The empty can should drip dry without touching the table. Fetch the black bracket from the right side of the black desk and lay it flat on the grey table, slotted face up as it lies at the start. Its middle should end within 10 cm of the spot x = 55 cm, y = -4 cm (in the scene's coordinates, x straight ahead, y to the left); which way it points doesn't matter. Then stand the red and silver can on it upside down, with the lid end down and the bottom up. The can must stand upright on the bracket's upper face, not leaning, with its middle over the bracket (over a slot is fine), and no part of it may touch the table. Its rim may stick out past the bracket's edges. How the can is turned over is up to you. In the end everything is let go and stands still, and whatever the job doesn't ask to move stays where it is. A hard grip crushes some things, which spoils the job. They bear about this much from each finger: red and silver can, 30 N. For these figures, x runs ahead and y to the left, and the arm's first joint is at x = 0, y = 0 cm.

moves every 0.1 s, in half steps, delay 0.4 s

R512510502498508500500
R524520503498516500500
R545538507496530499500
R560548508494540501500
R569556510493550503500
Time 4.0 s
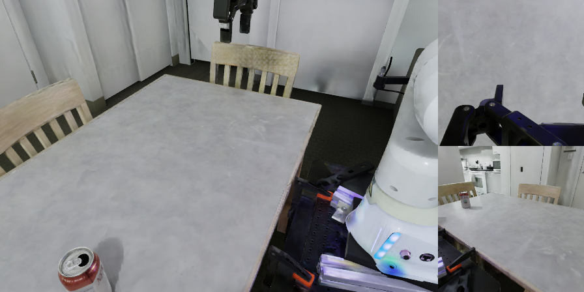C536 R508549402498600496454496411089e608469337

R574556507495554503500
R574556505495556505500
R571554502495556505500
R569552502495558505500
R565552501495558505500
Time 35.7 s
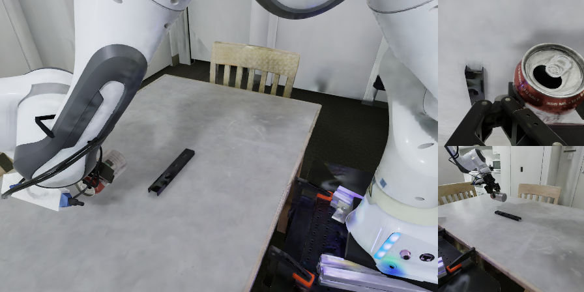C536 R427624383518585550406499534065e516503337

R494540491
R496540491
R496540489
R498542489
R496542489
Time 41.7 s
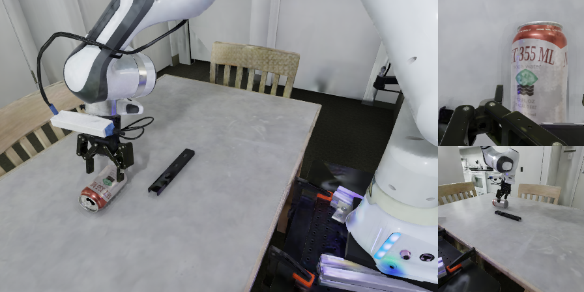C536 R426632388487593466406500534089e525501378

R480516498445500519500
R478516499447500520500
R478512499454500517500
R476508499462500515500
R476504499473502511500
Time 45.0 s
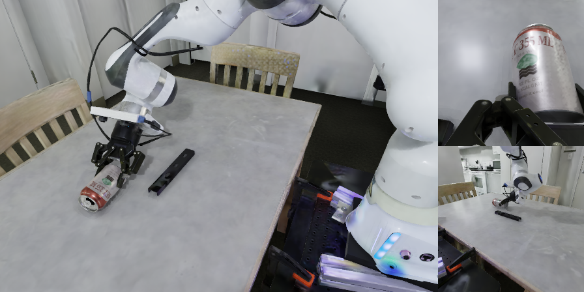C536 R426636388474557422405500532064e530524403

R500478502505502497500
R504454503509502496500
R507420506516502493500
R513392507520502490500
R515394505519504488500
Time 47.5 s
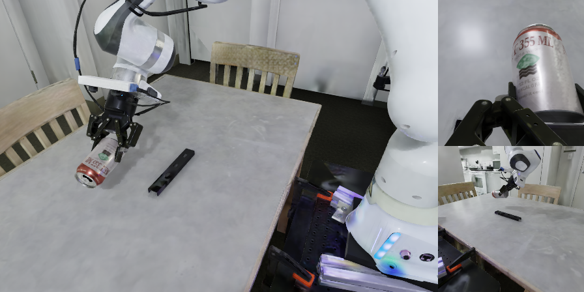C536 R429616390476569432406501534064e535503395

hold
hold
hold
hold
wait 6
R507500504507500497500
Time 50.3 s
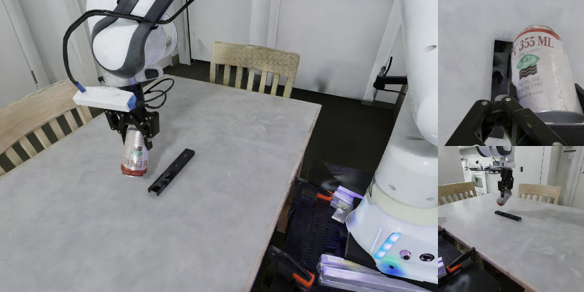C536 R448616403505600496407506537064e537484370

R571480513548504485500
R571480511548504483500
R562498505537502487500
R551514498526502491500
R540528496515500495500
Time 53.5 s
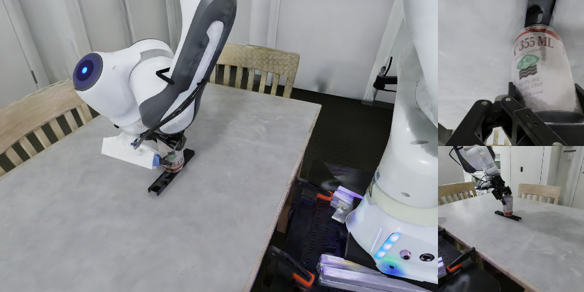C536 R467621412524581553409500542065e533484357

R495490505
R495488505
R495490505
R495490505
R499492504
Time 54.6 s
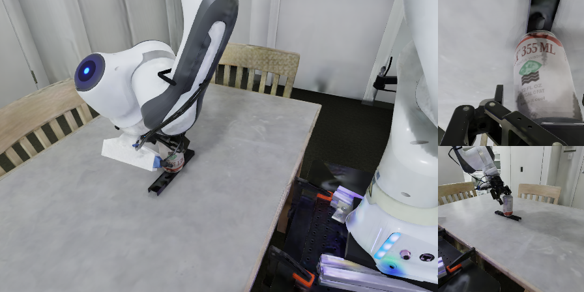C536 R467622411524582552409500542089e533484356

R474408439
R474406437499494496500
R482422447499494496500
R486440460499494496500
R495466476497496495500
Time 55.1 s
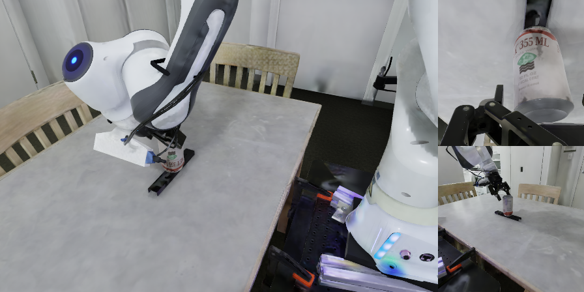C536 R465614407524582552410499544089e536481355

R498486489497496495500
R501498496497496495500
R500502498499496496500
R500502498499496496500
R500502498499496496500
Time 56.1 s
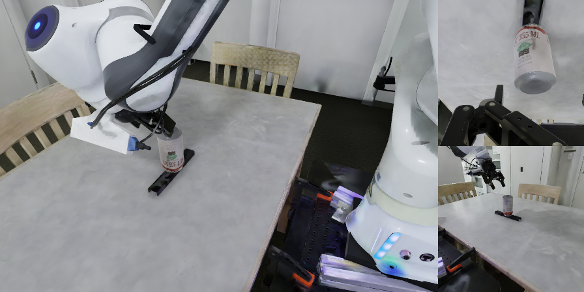C536 R462601399524582552410500543089e542477351

R498502502
R497502504
R497502504
R497502504
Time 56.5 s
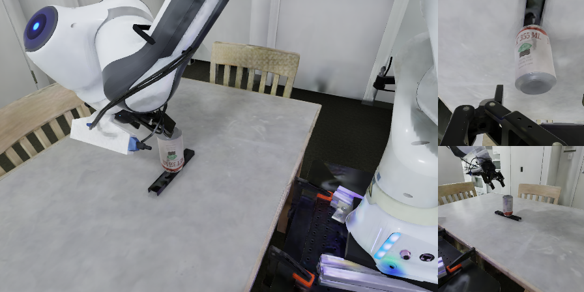C536 R462601398524582552409500542089e542477351

done
